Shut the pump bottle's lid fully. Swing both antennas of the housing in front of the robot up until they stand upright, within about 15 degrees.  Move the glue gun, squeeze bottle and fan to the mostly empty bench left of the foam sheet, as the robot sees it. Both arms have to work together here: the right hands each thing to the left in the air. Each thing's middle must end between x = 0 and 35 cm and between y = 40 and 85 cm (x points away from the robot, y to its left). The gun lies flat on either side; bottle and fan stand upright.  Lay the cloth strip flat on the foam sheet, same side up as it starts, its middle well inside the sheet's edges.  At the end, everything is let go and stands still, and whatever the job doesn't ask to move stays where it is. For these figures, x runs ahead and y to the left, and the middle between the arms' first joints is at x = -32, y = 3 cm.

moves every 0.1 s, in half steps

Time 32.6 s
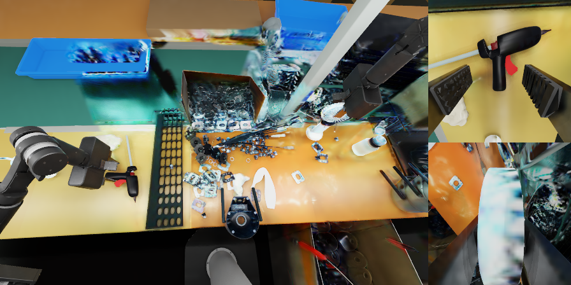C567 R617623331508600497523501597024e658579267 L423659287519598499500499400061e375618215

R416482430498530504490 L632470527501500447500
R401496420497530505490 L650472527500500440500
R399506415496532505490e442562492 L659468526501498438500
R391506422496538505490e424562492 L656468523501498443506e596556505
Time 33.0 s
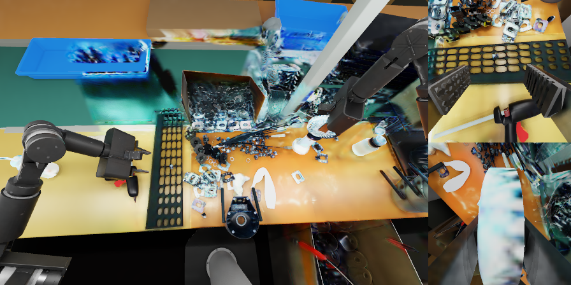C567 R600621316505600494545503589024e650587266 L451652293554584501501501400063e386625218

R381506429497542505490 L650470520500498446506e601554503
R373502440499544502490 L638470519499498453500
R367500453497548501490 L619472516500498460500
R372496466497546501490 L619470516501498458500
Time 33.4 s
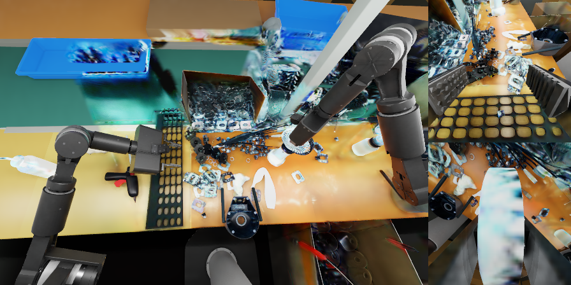C567 R571622303501600492578505563024e628594264 L483644298583556503503501400069e407635218

R378494476498544499490 L624470516501498458500
R380494486499548497490 L616472514501498462506
R376492490502550496490e383480480 L607474513500498464506e595520493
R380490495502548496490 L579480507500498473500e574514494
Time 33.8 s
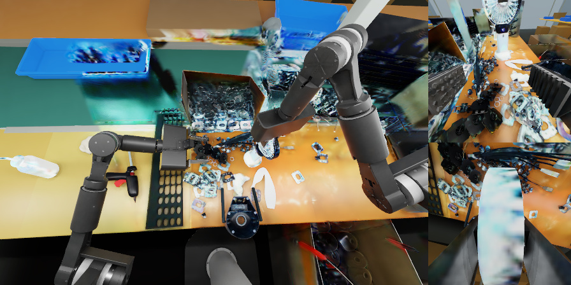C567 R550622302501600492595502532024e608593261 L504639301594534504504502400075e423639217

R383488498499546497490 L555486505500500482500
R411490501499534497490 L526494502500500491500
R440492500498520499490 L506498501
R470494498500510500490
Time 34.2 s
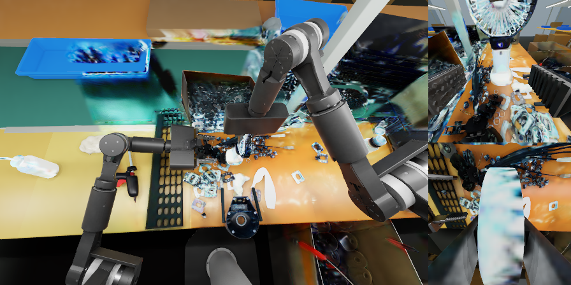C567 R531620302500600492600500505024e591584258 L511638302596526505505501400075e429640216

R492496498e502488505
Re508492506
hold
hold
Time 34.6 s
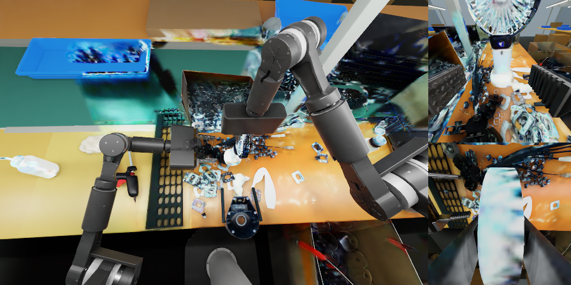C567 R530620302500600492600501505024e591583258 L511638302596526505505501400075e429640216

hold
hold
hold
L519506498
L540510495
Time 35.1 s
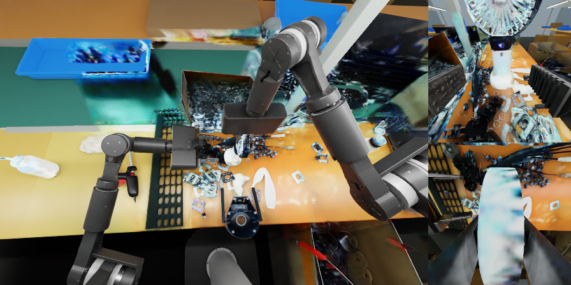C567 R530620302500600492600500505024e591583258 L512638302597525505505501400075e429641216

L557514492
L568518493
L570516494
L564514496e515496510
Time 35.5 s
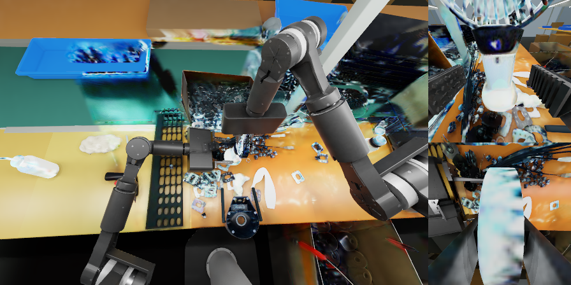C567 R530620302500600492600500505024e591583259 L527641301597525505505501400075e437641215

L547510499e498494513
L532510498
L516506499499502502460
L504502500499502502460
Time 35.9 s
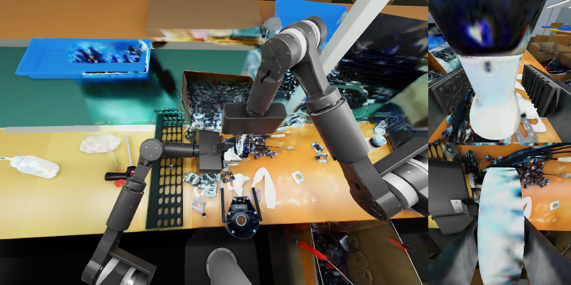C567 R530620302500600492600500505024e591583259 L532644300597526504505500400049e438641216

L500500500500500500460
L500500500500500500460
L500500500500500500460
L500500500500500500460
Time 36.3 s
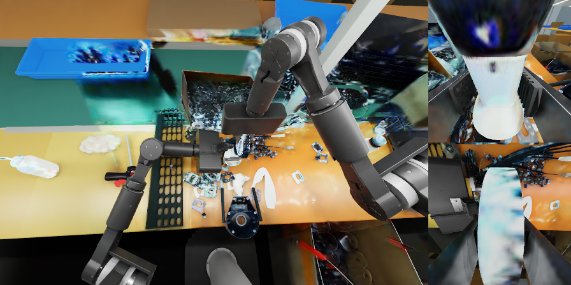C567 R530620302500600492600500505024e591583259 L532644301596526504505500400040e438641217

L501500498500500500460
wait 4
R500500500500500500534
R500500500500500500534
R500502500500500500525
hold
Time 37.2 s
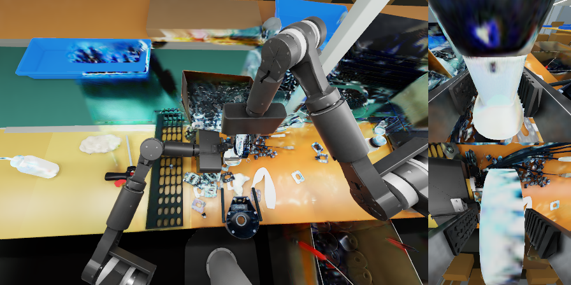C567 R530620302500600492600500505057e591583259 L532644301596526505505500400040e438641217

hold
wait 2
R504484497
R506468496
R508448497
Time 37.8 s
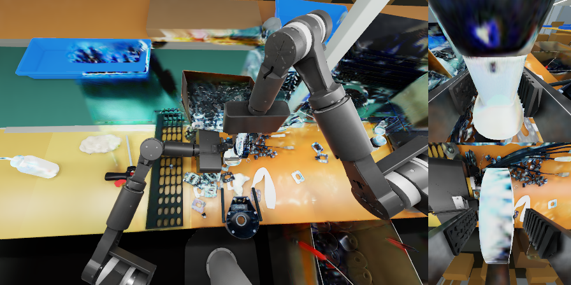C567 R531615301500600492600500504057e591581259 L532644301596526505505500400040e437641217

R510432494 Le476496508
R510426494e511452519 Le471496508
R511426496e513448520 L496506500
R513444502 L479500501
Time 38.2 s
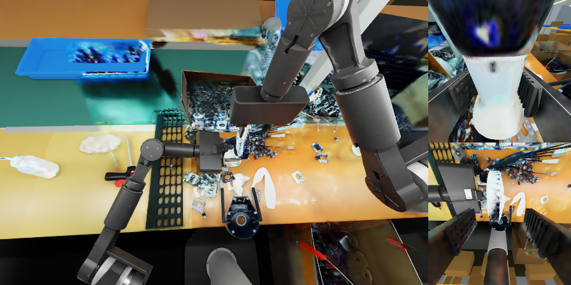C567 R533602300500600492600500505057e593573262 L532645300596527504504500400040e435640217

R506462501 L459502498
R503482499 L427498493499500493490
R500496500 L405490489499500488490
Re512488508 L392470479497500479490
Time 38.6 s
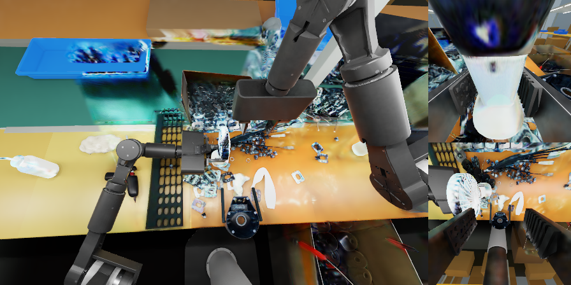C567 R534597299500600492600501505057e593571263 L516641298598518503503500400040e427642213

Re513486509 L391448469498502468490
R500516496 L390434466498500459490
R494532486498498499500 L391422462498500454490
R484560470494498499500 L367448471495484469490
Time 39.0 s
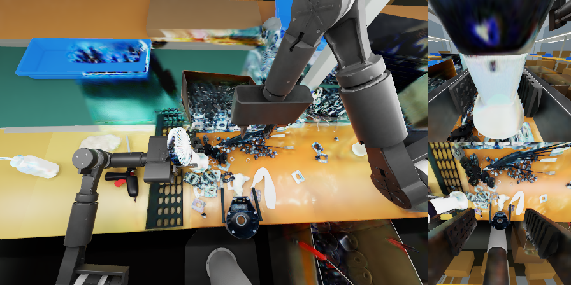C567 R533602298501600492600500504057e594573263 L492626290599489503503499400040e419645203

R477580460 L341470484492468480490
R474596449494498499505 L362492490493468492490e474518416
R471604446494496499505e505564480 L394508497491472500490e489512437
R472610444494496499500e507564477 L401508503492470503490
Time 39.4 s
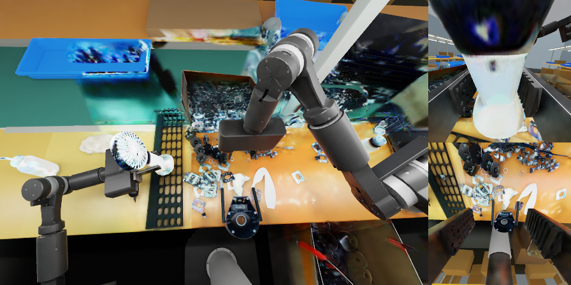C567 R528619289501599489600500505062e594585259 L467625288596484523523494403040e414649188

R477608447492496498500 L395512506492466507490
R474608443491496500505 L387520507490464511490
R473608442494498499505 L382524509489462513490
R475598446494498499500 L377528511490458515490e496502449
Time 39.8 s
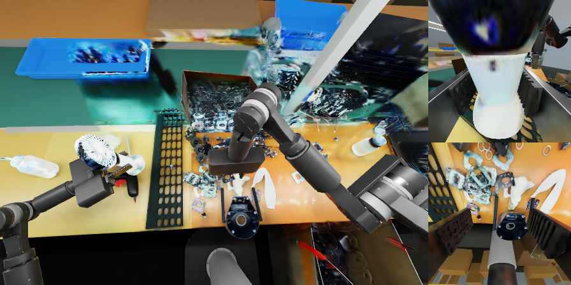C567 R522643278501599485600500508067e593599251 L439631290584496554553490416040e410650173

R477586451494498499500 L371532513489456517490e506502456
R484562463494498499500 L370530516489454517490
R491542473e504506497 L370530516489454517490
R495522487e508494506 L370530514489456517490
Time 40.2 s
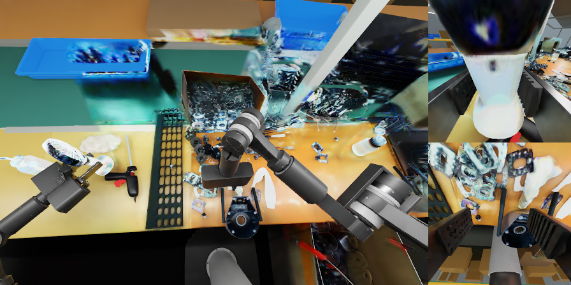C567 R518655271501598482600500509067e592604248 L410639292560512579580492441040e412650165

R502506496 L372530515489456519490e516502495
L387532516490460515490e527506509
L404528518494466513490
L439536515498478508490
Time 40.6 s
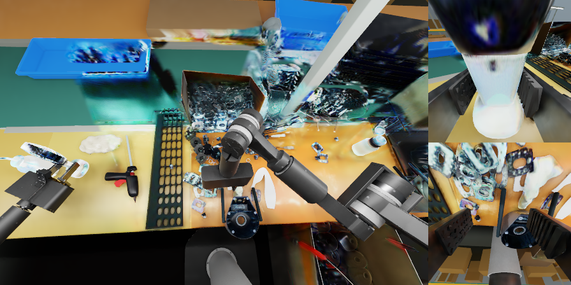C567 R518655271502598482600500509067e592604248 L388649293534526590594499465040e416651163

L470542512501490503490
Re509486513 L490542511e518502513
Re509484513 L499534511e517502515
R503502504 L503510512
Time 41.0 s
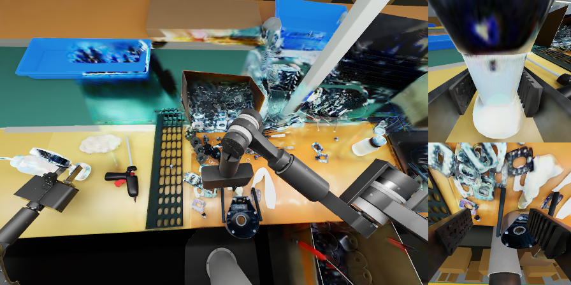C567 R518655271502598482600500509067e594602250 L383660293529528592595500470040e420652164

L501494512
L501486512
L501486512
L501486512
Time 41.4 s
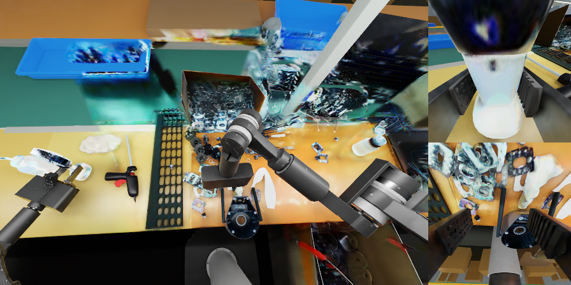C567 R518655271502598482600500509067e594602250 L383660294529527592595499470040e420652165

L504486511
L503492508
L500496504
hold
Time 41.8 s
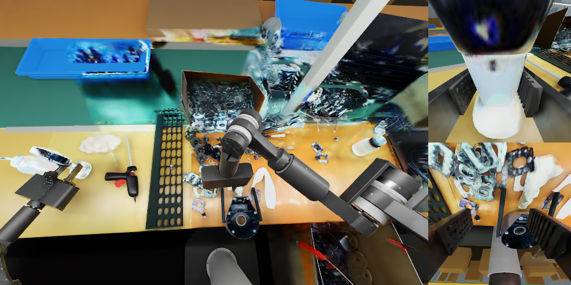C567 R518656271502598482600500509067e594602250 L384659294529526592595500470040e420652165

hold
hold
hold
R503514499491504500490 L500512500
R504528500481508497490 L500524500
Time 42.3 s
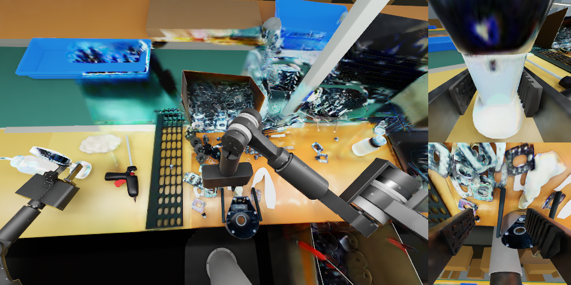C567 R519658271502597477600500507059e593602250 L383660295529526592595500470040e420652165

R505538498475512497480 L500524500
R504542497471514499483 L500520500
R504548493476510499485 L502514501e516502508
R503550486483508498489 L500512500e518502509
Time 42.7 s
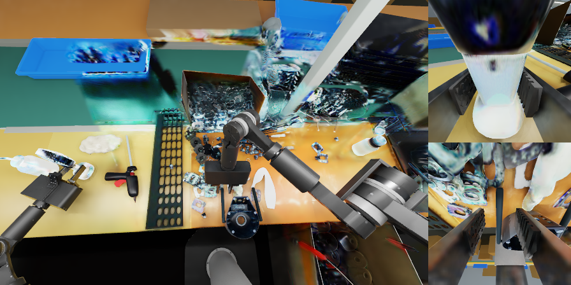C567 R520666270500592461600499500036e590600249 L383664295530527592595500469040e421652166

R502546479492504498494 L500510500
R499540479 L500510500
R500534482 L500506500
R501524485
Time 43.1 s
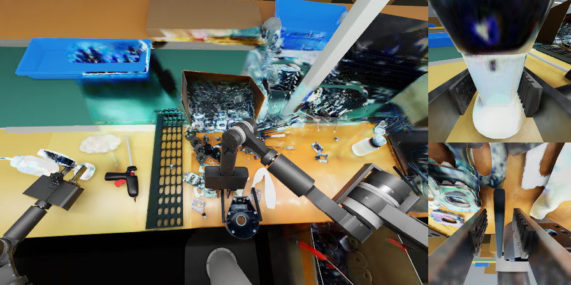C567 R520675267500591458600499498031e590603247 L383666295530526592595500469040e422652166

R499512493500500500469 L500500500499498502536
R499504497500500500469 L500500500499498502536
R501500498500500500486 L503500499500500500528
R500500500500500500490 L500502500500500500508
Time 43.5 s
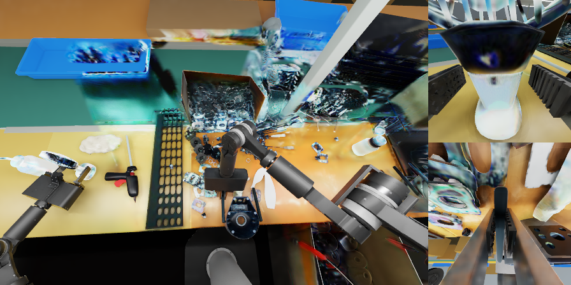C567 R520676266500591459600499498011e590604247 L383665295529526592595500470076e422652166

R500500500500500500490
R498500499500500500490
hold
R500496500504500500490 L493494479
R501494503509500500490 L487488458
R500488504518500500490 L477482433
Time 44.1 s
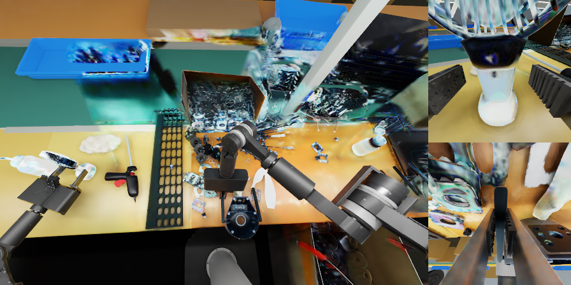C567 R519675266500593463600499497011e592606246 L382663290529525592595500470076e422652163

R501482507526500502490 L472480413e505498453
R499476506535498502490e547524505 L473484427e508498466
R503474504542500501490e545518509 L480488450
R505468503549498500490 L490494475
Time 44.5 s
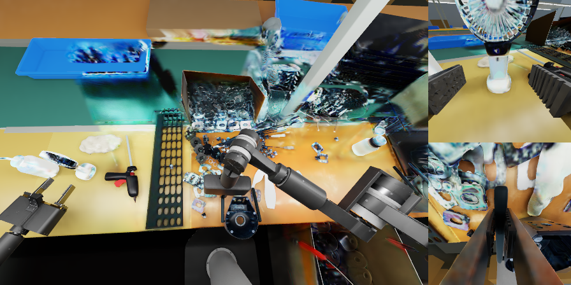C567 R519670267499599486600500496011e599610247 L378659277529526592595500470076e423651156

R504464500551498500490 L496500494
R501462494551496500490
R500464491549496500490 Le511502514
R496464485547498501490 Le512502517
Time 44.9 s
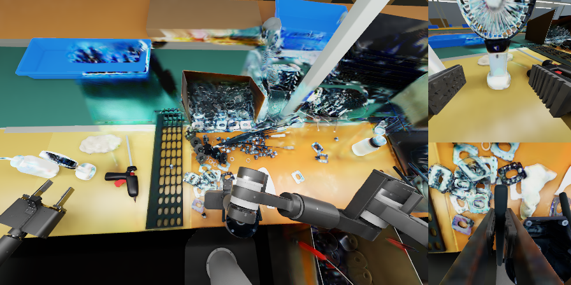C567 R520662267499597524600501497011e604612247 L377660275529527592595500470076e423651156

R497468483544498501490
R497476483537498502490
R499480484531498500490
R496486489521498499490
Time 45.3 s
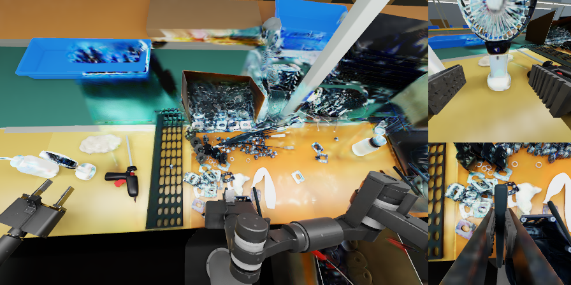C567 R520657264499585552600502498011e603612247 L377659276529526592595500470076e424651157

R495492491511498501490e494510490 Le512502517
R499496497504500500518e498510490 Le513502515
R499502497500500500518
R498500499500500500509
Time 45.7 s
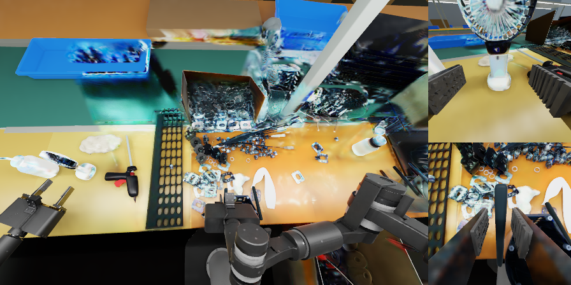C567 R520655264499583556600502498028e602613246 L377659276529526592595500470076e425652158

hold
hold
hold
R500500500495500502500
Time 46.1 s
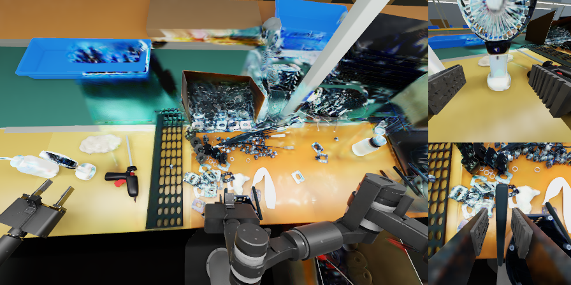C567 R520655264499584555600503498028e602613246 L377659276529526592595500470076e425652158

R500500500488500501500
R500500500475500501500
R500500500464500500500
R502500501455500500500 Le511502514
